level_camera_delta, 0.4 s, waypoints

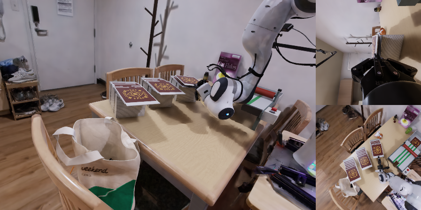R 279 289 963, -19 -1 98, -2 100 0, 4. Camera 439, 7 42 90, 99 -15 0

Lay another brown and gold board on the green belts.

R501491492499500498496
